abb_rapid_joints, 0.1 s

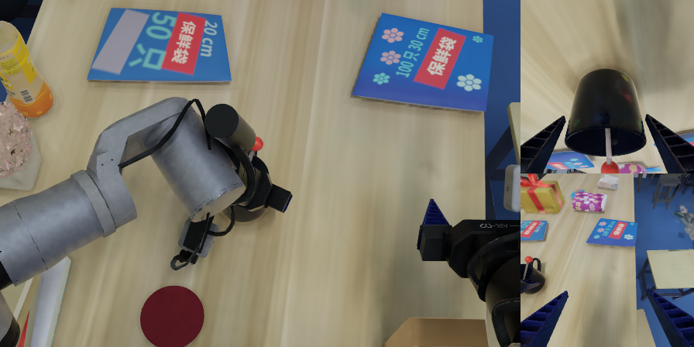R joints -12 -7 -7 -138 -13 87 -92, 444 -218 241, 82 12 -57, 14 -99 -1, 103. L joints -62 29 -56 -66 49 62 -121, 519 70 54, 30 -11 -95, 33 94 -1, 103. Camera 136 -10 884, 44 6 -90, 14 -99 0
T_ROB_R: MoveAbsJ [-11.5,-6.6,-6.5,-138.5,-13.2,86.6,-92.2], vmax, fine, tool0;
T_ROB_R: g_MoveTo 103.4;
T_ROB_L: MoveAbsJ [-62.3,28.5,-55.7,-65.7,49.2,62.0,-120.7], vmax, fine, tool0;
T_ROB_L: g_MoveTo 102.9;

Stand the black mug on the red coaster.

T_ROB_L: MoveAbsJ [-62.2,28.5,-55.9,-65.8,49.0,62.1,-120.8], vmax, fine, tool0;
T_ROB_L: g_MoveTo 99.3;
